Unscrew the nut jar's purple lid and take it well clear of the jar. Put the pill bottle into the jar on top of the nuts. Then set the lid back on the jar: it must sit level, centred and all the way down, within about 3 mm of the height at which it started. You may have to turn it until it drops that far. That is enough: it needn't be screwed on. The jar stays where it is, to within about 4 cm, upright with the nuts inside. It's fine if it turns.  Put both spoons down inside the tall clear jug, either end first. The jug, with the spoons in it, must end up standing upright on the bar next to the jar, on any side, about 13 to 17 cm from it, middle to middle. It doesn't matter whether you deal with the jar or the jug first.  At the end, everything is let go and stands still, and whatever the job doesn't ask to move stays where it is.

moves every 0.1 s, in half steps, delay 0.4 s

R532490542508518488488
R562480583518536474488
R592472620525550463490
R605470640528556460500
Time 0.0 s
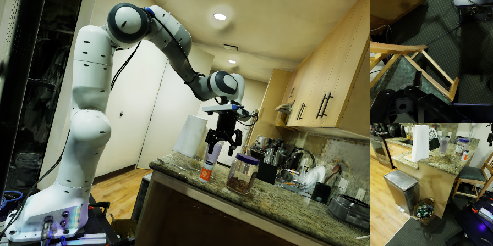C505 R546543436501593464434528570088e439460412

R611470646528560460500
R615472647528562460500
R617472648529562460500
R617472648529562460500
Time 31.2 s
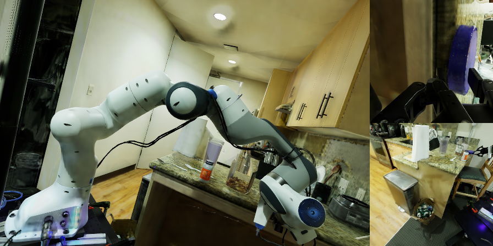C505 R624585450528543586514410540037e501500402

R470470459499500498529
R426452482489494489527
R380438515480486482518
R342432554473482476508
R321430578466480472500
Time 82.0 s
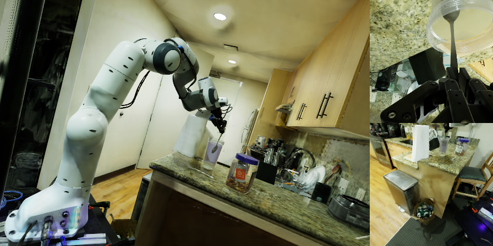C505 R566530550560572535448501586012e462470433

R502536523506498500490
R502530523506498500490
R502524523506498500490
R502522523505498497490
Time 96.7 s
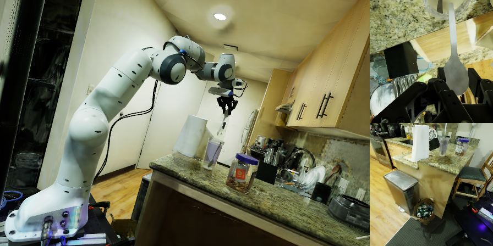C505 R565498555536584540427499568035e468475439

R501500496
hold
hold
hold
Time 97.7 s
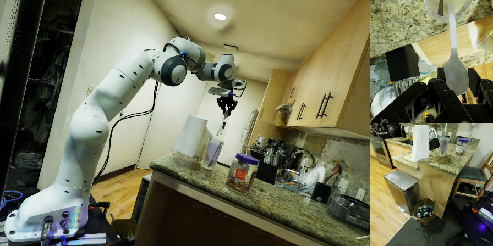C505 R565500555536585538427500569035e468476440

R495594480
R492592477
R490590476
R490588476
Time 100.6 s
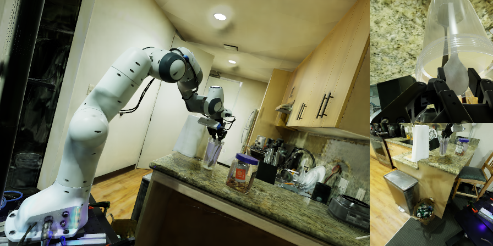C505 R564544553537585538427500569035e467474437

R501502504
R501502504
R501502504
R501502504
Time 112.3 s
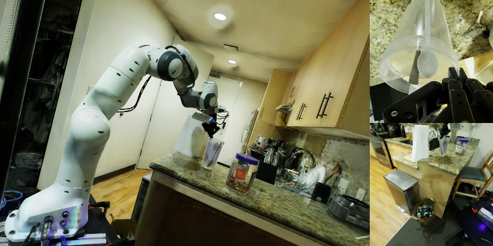C505 R554541556532588535429499570006e464473438

R545466442503494490495
R533466461503494490495
R529472471503494488495
R525478476505494489495
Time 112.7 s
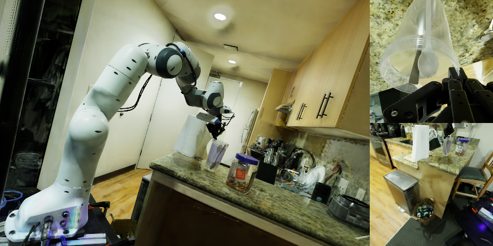C505 R560541548531589534429498571005e464472435

R527480478505494489495
R529484479505494489495
R529486483503494488495
R525492490503494488495
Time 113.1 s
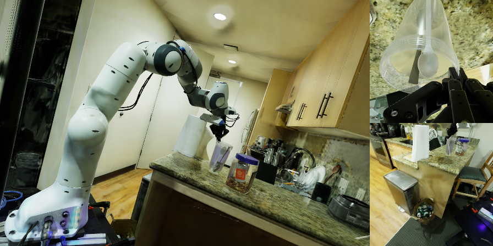C505 R563541541531589534429498571005e463470433

R522496496505494489495
R521502498505494489495
R521508498505494489495
R521512499503494490495
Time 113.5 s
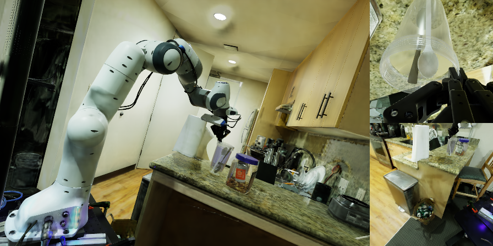C505 R565541539531589534429498570005e463470432

R523512500503494490495
R523510498503494490495
R523510498502494492495
R523510498502494492495
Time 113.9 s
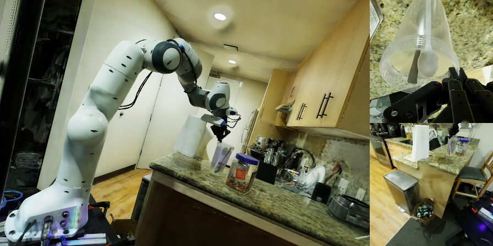C505 R565541538532588535429498570005e462470432

R523510498502496492495
R523510498502496492495
R523510498502496492495
R523510498502496492495
R523510498502496492527
R523510498502496492527
R523510498502496492526
R525496507505494489517
R521462508505494489507
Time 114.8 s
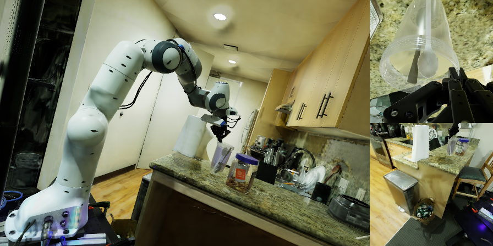C505 R564541538532588535429498570006e462470431

R511438505505496491500
R494424492502498494540
R480412482501498496540
R459414466500498500540
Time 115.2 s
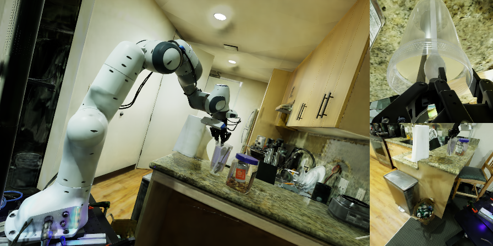C505 R566544537533588535428499569033e462469431

R445420452498498501540
R449444459497498503539
R458468470497500503530
R469486483497500503521
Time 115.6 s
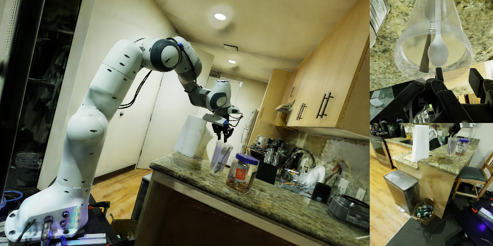C505 R567535536535586537428500569049e459468430

R478496490497498503511
R483498493
R485494496
R486492496
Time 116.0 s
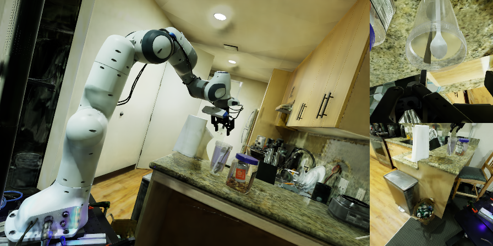C505 R563528532535586537428500569086e454465427

R488490497
R492492498
R496496499
R501502498
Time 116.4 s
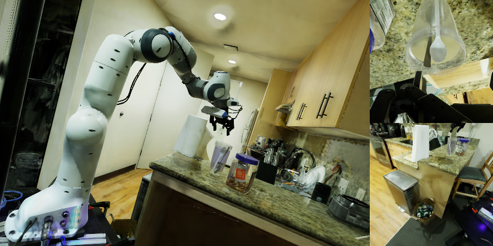C505 R561529531534587537427500569088e453465427

R502504501
R504504501
R503502503
R503500503
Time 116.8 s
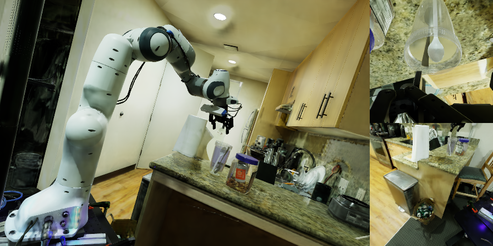C505 R560527531534587536427500568088e452464426

R503500503
R503500503
R503500503
R503500503
R503500503
R503500503
R503500503
R503500503
R503500503
R503500503
R503498503
R503498503
R503498503
R503498503
R503498503
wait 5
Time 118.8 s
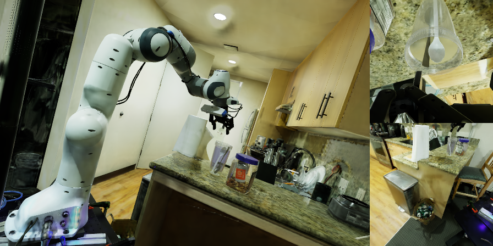C505 R561528531534587536427500568088e452465426

done
